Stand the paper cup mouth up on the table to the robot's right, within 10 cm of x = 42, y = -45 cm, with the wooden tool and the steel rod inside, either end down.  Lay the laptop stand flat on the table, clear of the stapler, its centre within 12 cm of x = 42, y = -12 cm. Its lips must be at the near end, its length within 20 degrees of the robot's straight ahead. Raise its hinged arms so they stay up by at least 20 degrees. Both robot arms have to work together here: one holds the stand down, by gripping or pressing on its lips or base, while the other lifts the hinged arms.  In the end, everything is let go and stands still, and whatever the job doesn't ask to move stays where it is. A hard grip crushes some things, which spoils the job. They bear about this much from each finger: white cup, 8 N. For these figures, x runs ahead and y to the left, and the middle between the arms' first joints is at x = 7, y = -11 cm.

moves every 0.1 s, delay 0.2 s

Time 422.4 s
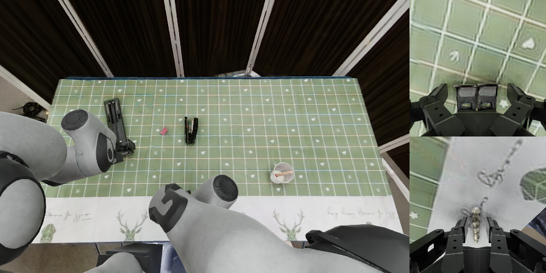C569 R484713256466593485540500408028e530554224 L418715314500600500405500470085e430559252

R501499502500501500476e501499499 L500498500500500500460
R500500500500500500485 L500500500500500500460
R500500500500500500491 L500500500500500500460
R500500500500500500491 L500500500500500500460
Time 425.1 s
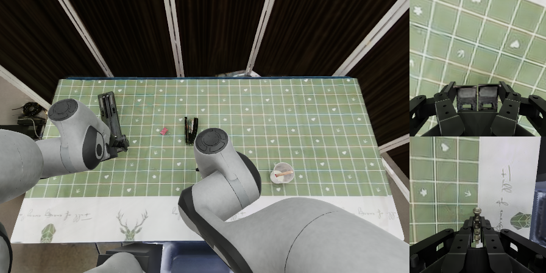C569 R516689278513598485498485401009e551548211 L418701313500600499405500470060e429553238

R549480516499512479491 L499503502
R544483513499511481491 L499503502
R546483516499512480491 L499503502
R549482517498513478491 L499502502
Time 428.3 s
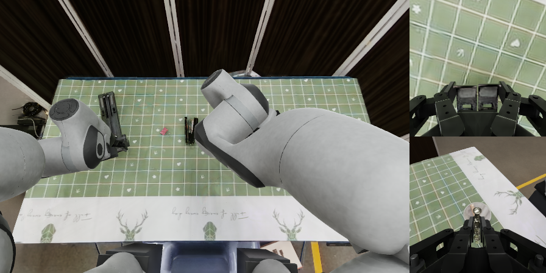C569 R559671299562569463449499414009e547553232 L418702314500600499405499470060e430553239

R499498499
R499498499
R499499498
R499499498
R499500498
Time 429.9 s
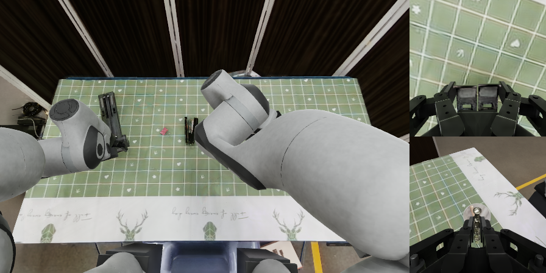C569 R559670298562569463449499414009e547553230 L418702314500600499404499470060e430553239

R542506477
R545509476
R533523484502500502491
R520536492502500503491
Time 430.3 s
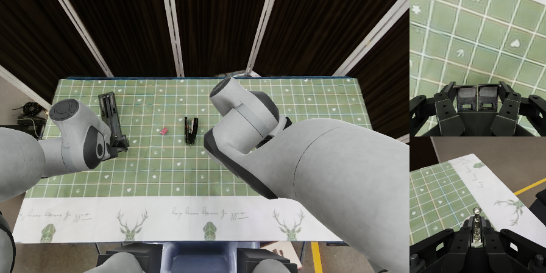C569 R568671292563567462449499414009e549551227 L418702314500600499404499470060e430553239

R508547500502500502491
R503539504
R499541508
R498544511
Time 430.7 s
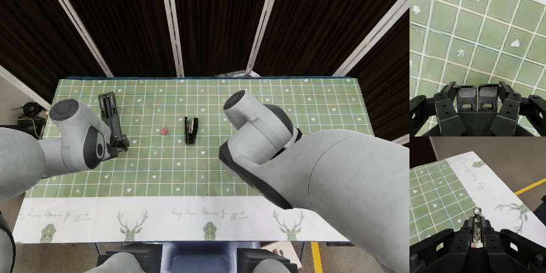C569 R573679288562569463450499414009e551551228 L418702314500600499404499470060e430553239

R497541512
R498537512
R499526512
R500517513
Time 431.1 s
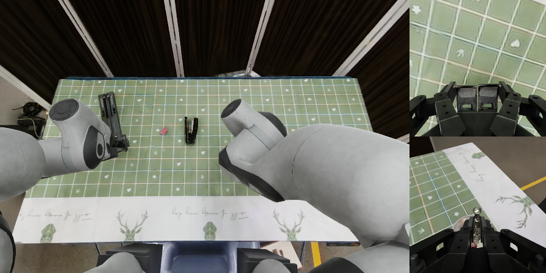C569 R572689288562569463450499414009e549554234 L418702314500600499404499470060e430553239

R500511513
R501508513
R501507510
R502506506
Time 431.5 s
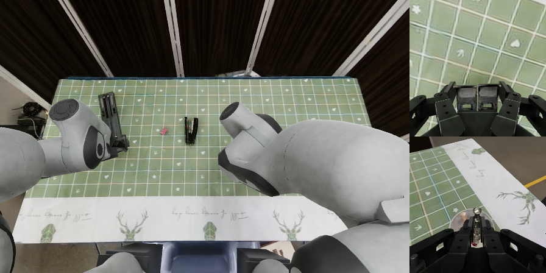C569 R571691289562569463449499414009e548556238 L418702314500600499404499470060e430553239

R502504502500500500514
R502503500500500500510
R501501499500500501510
hold
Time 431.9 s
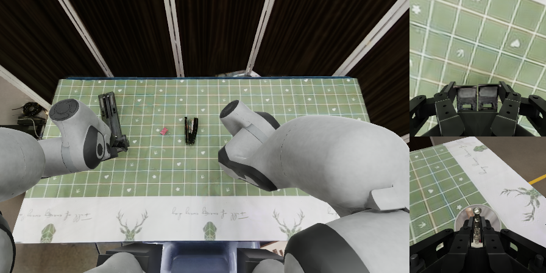C569 R572693291562569463449500414018e547557240 L418702314500600499404499470060e430553239

R498486500
R495473501
R490462506498496504500
R485454510494492508500
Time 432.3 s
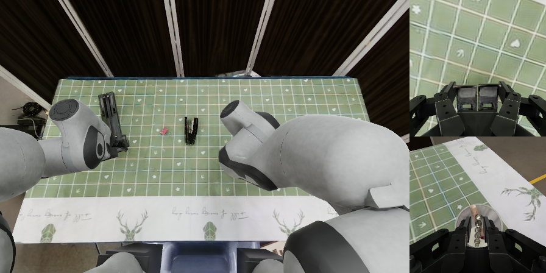C569 R571693292562569464449501414019e548556239 L418702314500600499404499470060e430553239

R481462512491487512500 L512498498500501500490
R477474512488485516500 L524498496
R478486509487485516500 L538497494500502500490
R480494507487486515500 L547496492500502500490
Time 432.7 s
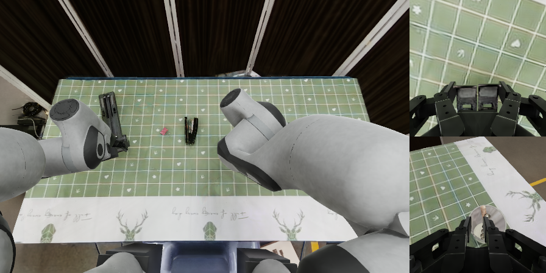C569 R569684299560574468459494409019e549554235 L420702313500600499404500472060e430553239

R482499507488487514500 L551496491
R482501508489487514500 L551496488501501500490
R481503509490487515500 L549496486501501501490
R481505510490488515500 L547497485501501501490
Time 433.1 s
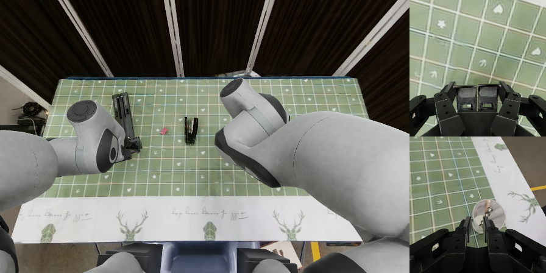C569 R565682302555577469474480405019e549554234 L434701311501600499403501475060e433552236

R485504507492491512500 L532497489
R485505507492491511500 L531497487500501501490
R483505508492490512500 L532498485
R481506509491489514500 L538498482500501502490
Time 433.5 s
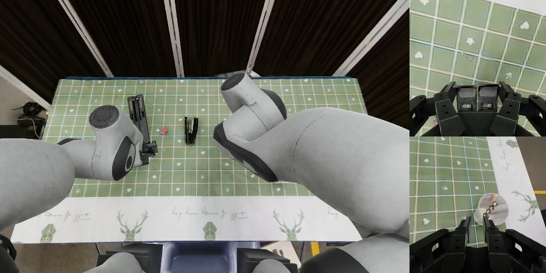C569 R562683306551581470487472405019e549554235 L447700308501600500402501478060e435551233

R484505506493492512500 L530498485
R484504506492492512540 L532498483
R482505506492491513540 L532499481501501501490
R480505508491489514540 L537499477
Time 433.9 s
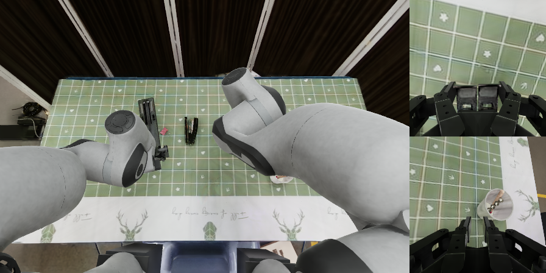C569 R560684309546583469499466406022e549555237 L457700303501600499402501480060e437551231

R482504506493491511540 L528499481
R482505506492491512540 L530499480501501501490
R480505506492490513537 L532499479
R479506507491489514528 L537499477500501501490
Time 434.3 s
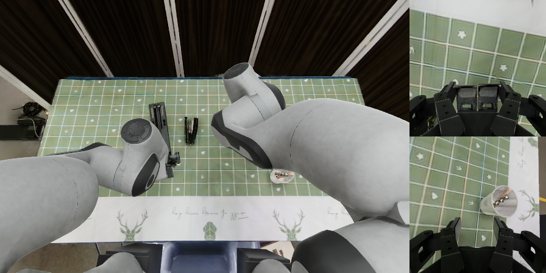C569 R557684311542585469511461409057e548556238 L467700297501600499402501483060e439550229

R482505505493491512520 L529499482
R481505505493491512512 L531499481500500501490
R479505504492490513500 L532499479501500501490
R477505505491489514500 L537499476501500501490
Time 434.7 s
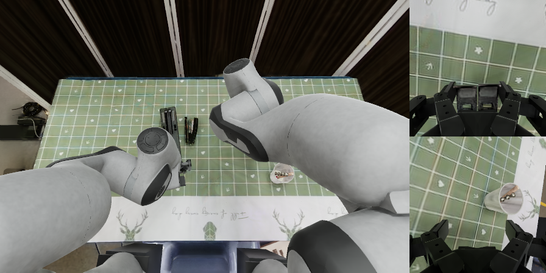C569 R553686313537587467524457413085e548557241 L476700292501600499401501486060e441550227

R481504504493491512500 L529499480
R480504503492491512500 L530499479500501501490
R479505503491490513500 L531500477
R476505503490489514500 L535500474500501501490
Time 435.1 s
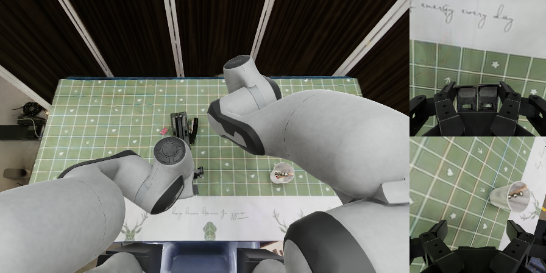C569 R550687315532588466536456418085e548558243 L486700285501600500401501488060e443550225

R480503501492491511500 L528500479
R480502501491491512500 L529501477
R478502500490490513500 L529502475501500501490
R476502500489489514500 L534502471
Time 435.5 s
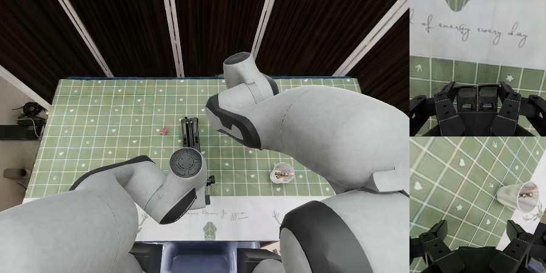C569 R546689318528590465548456424085e548560246 L495700278501600499400501491060e445550224

R480500498491491511500 L527502478501500501490
R479501498490491511500 L527504475500501501490
R478500497489490512500 L527505473
R475501497488489514500 L531506469500501501490
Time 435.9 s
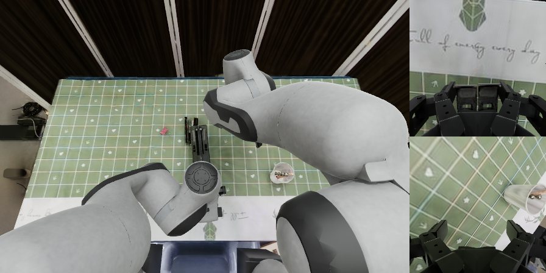C569 R542690319523590463559457432085e548562248 L503700270501600500400501492060e446550222

R479500497490491512500 L525506475
R478500497490491512500 L527509473500501501490
R477500496489489514500 L528512472
R475500496489488514500e506510514 L530515470500501501490
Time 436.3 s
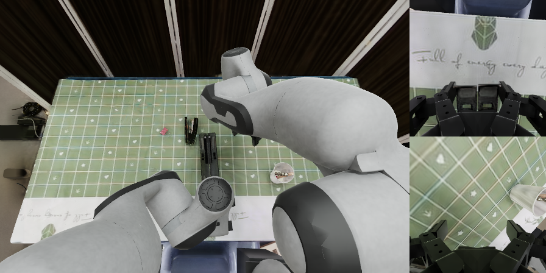C569 R538691320519589459569458441085e548564251 L509700262501600500400501495060e448550221

R472501496487486517500 L527528475
R469502495486484519500 L522540482
R468502493485482521500 L515536491
R467503492485481521500 L510529497497498501490
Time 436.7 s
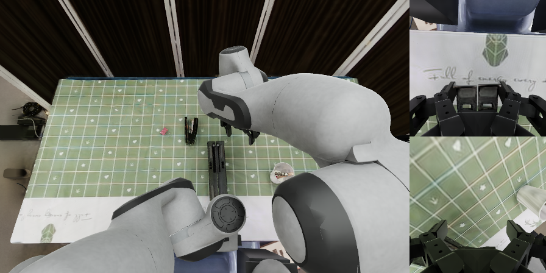C569 R533692320514588454581463455085e549566255 L515703254501600502400501498060e452551223

R466502488484481522500 L507519501498498501490
R466502486484481522500 L507511503
R468500484485482521500 L507507503
R471499484486484519500 L506506502
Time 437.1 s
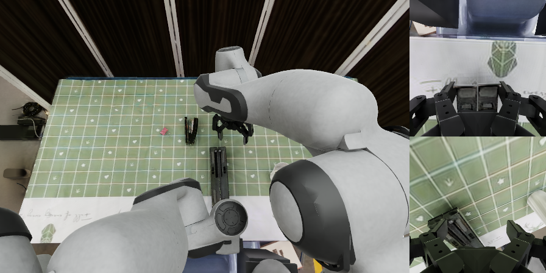C569 R526695318509584447593474475085e549570259 L516709253501600500400501497060e457554229

R475498484488486517500 L505506500
R480495487490491513500 L503505499
R482494488491492512500 L501504499
R483493489491493511500
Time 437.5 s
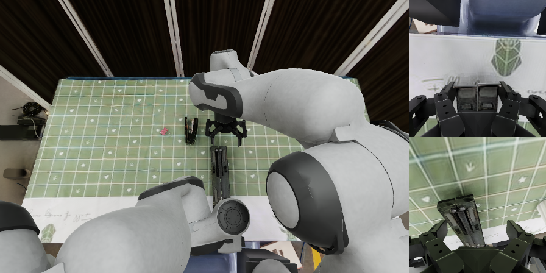C569 R521697316507580441598485491085e549574262 L518710253501600501400501496060e458555230

R482493488491493511500
R482494488491493511500
R482494487491493511500
R483494488492494511500
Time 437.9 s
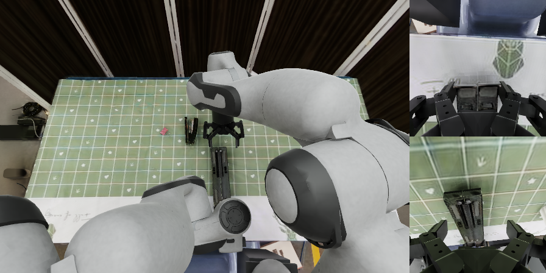C569 R519697314506578438600491499085e549575264 L518711253500600500400500496060e459555231

R485493490493496509500
R488492492494498507500
R489491493495499506500
R490491493495500505500
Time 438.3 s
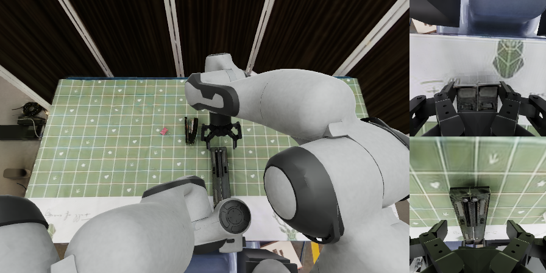C569 R518698313506577436600495504085e549576265 L518711253500600500400500496060e459555231

R489491493495500505500
R491493494496500504500
R494496496497500503500
R498499498
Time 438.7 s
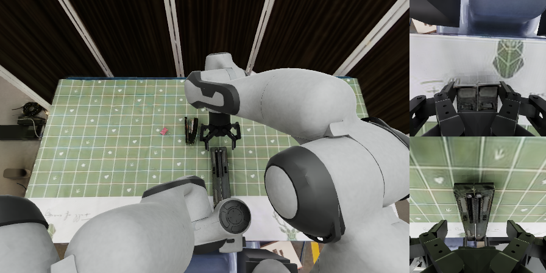C569 R515696312503575434600499504085e550577265 L518711253500600500400500496060e459555231

hold
hold
hold
hold
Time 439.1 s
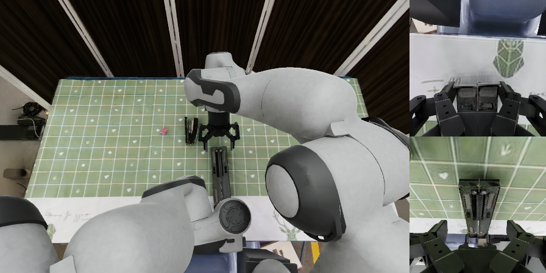C569 R515696311502574432600500504085e550577265 L518711253500600500400500496060e459555231

hold
L498500499
R501511500 L498504499
R502523500 L499507499
R502534501 L500510499
R502543503 L501512500
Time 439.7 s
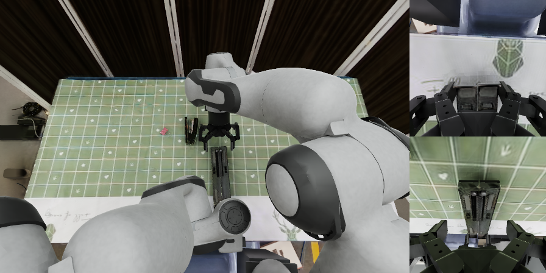C569 R515697311502573432600501504085e550578266 L517711253500600501400500497060e459555231

R503541505 L502513500
R504536506503500499500 L502514499
R505524507504499498500 L503514499
R506514508505498498500 L503514499
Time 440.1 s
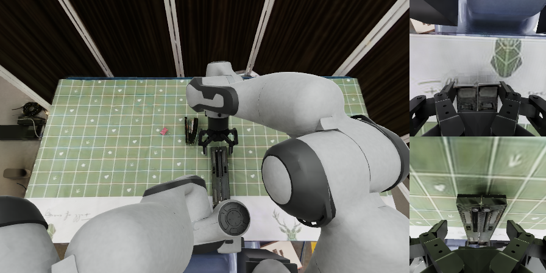C569 R514707309500571430600502502085e550582269 L517712253500600501400500497060e459556231

R506508509505498498500 L504512500
R506505508505498498500 L504510500
R506505507505498498500 L505509501
R507506506504498497500 L505508501
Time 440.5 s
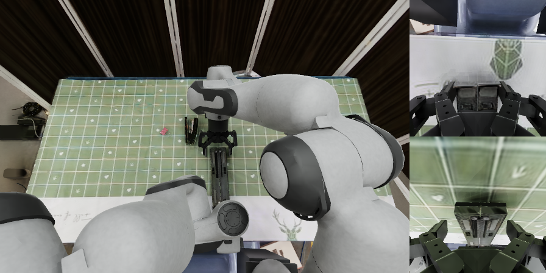C569 R514709310499572430600502501085e550584271 L516713253500600501400500497060e460556232

R506505504503498498460 L505508501
R505504502502498498460 L504508501
R502503500501499498460 L504506501
R500501498501499499460 L503504501
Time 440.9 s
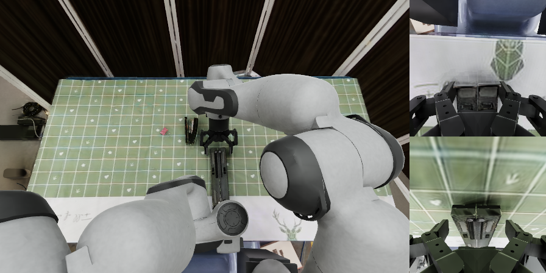C569 R516710312501574432600501503072e550584271 L517714253500600501400500496060e461557233

R500500497500499499460 L501501501
R500500497500500499460 L500500502
R501499497500500499460
R501499497500500499460
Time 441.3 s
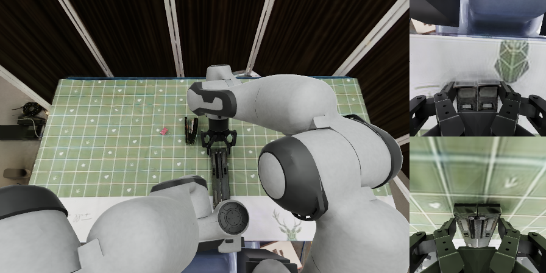C569 R515710312502574433600500504060e550584271 L518715253500600500400501496060e462558234

R501499497
R501499497
R501499497
R501499497
R501497497501500500490 L500501501
R501495497502500500490 L500502501
R501489496505500500490 L500502501
R501485495508500500490 L500502501
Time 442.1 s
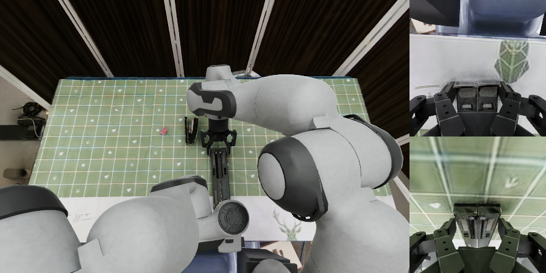C569 R515710312502575434600500504060e549583270 L518715253500600500400500496060e462558234

R501479494511501500490 L500502501
R501474493513501500490 L500502501
R502470491515501501490 L500502501
R502468490516501501490 L500502501
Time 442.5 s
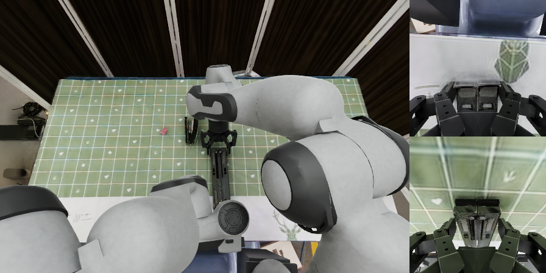C569 R515707312502581441600500504060e549577265 L518715253500600501400500496060e462558234

R503468488516501501490 L500502501
R503468487516501501490 L500502501
R503469486516501501490 L500502501
R504472486514502501490 L500502501
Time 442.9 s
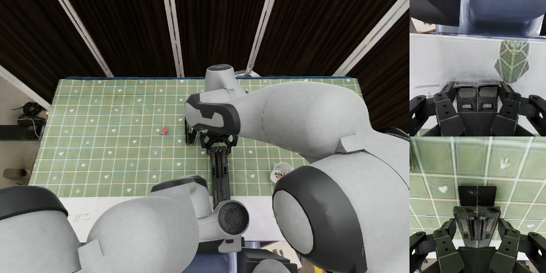C569 R515700310502590455600500505060e549566254 L518715253500600501400500495060e462558234

R504478487511502501490 L500502501
R504481488509502501490 L500502501
R503484489507502501490 L500502501
R503486489506501500490 L500502501
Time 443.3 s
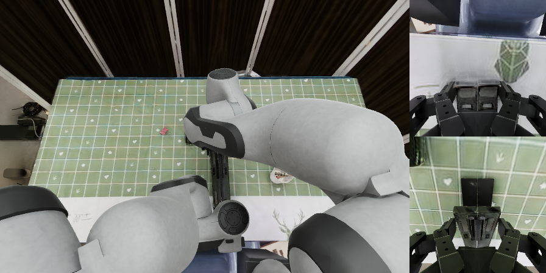C569 R515694308502595469600500505060e549558242 L518715253500600501400500495060e462558234

R503488490504501500490 L500502501
R503489490504501500490 L500502501
R503489490504501501490 L500502501
R503489490504501501490 L500502501
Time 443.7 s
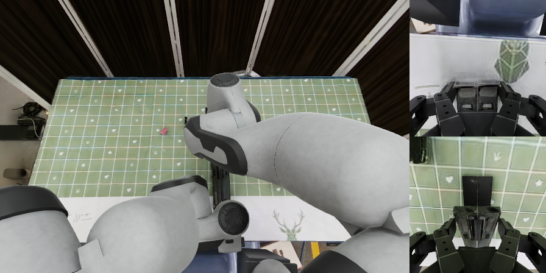C569 R515691306501597476600500504060e549555235 L518715253500600501400500495060e462558234

R502491491 L500502501
R502493493 L500502501
R502496494 L500502501
R502497495 L500502501
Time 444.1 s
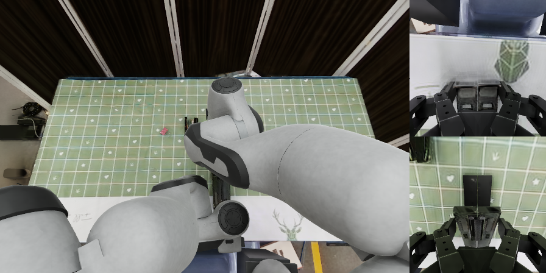C569 R515689305501598481600500504060e549553231 L518715253500600501400500496060e462558234

R501498495 L500502501
R501498495 L500502502
R501498495 L500502502
R501498495 L500502502
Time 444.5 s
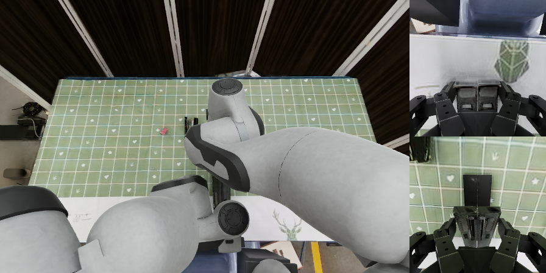C569 R516688305501598481600500504060e549552230 L518715253500600501400500496060e462558233

R501498496 L500502502
R500498496 L500502502
R500498496 L500502502
R500499496 L500502502
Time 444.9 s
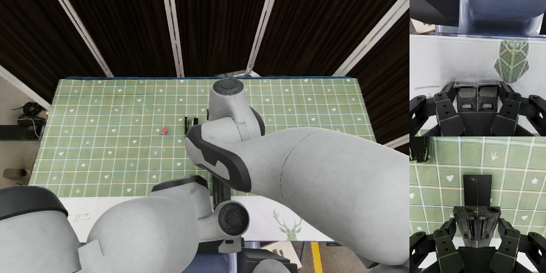C569 R516688305501598481600500503060e549552230 L518715253500600501400500497060e462558233

R499500497 L500502502
R499501497 L500502502
R499501498 L500502502
R499501498 L500502502
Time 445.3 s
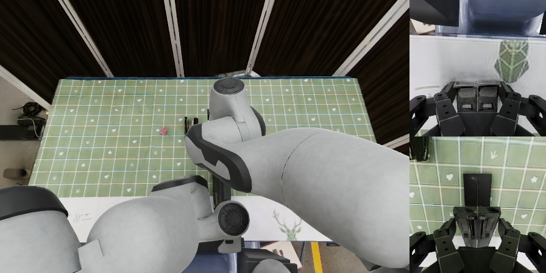C569 R516688304501598480600500503060e549552229 L518715253500600501400500497060e463558234

R499501498 L500502502
R499501498 L500502502
R499501498 L499502502
R499501498 L499502502
R499501498 L500502502
R499501498499500500525 L499502502499499500525
R499501498499500500525 L500502502499499500525
R499501498499500500525 L499502502499499500525
R497500504501500501518 L499502501499499500517
R495497511503500501509 L499501500499499500508
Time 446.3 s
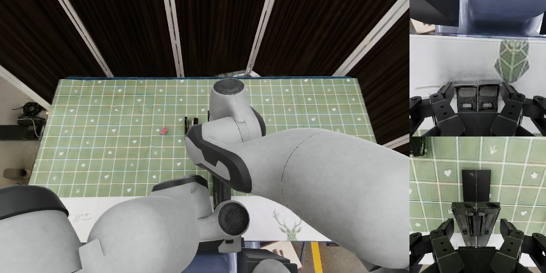C569 R517689301502597477600499503076e549552229 L518716253500600501400500496077e463558234

R494496513503500501500
R494496512503500501500
R495498511
R497500507 L500499499
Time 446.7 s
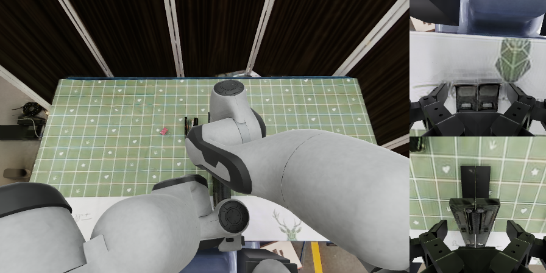C569 R517688302501597477600499503085e549552229 L518716253500600500400500495085e463558234

R498502504 L500499498
R499504502
R499504501
R499504500
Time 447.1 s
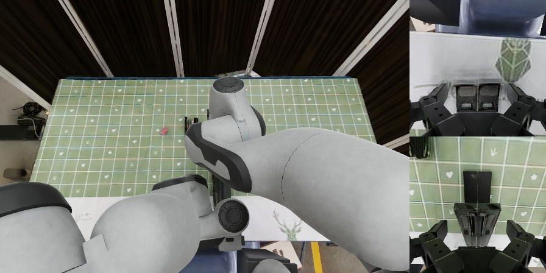C569 R516687304501598479600500503085e549552229 L518716253500600500400500495085e463558234

R499493502 L498490500
R499481504 L498482500
R505468508 L498475501
R511456510 L495470501
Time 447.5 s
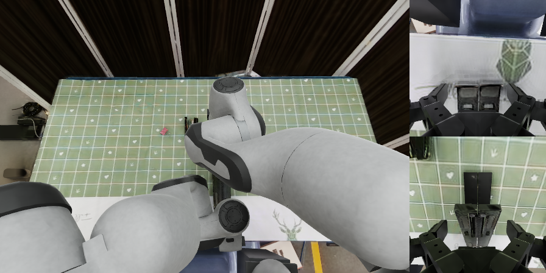C569 R516687305500598480600500503085e549552229 L519715253501600499400501495085e462558234

R516452508 L491469501502501503500
R528446511 L490457500502501503500
R537444513 L489444499502501503500
R531457508 L489445500502500503500
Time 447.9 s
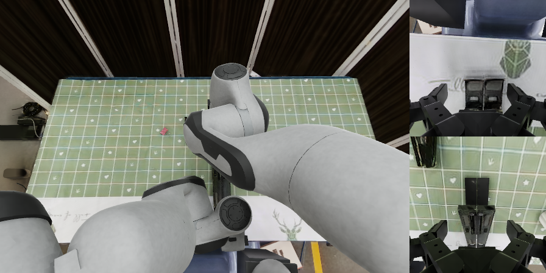C569 R518676309501598481600500503085e549551225 L520709253503600498400503495085e457554229

R521472503 L487451500503501503500
R510486496 L486462499503501503500
R504494492497500500500 L486473498502500503500
R503495491497500500500 L488480497501500503500
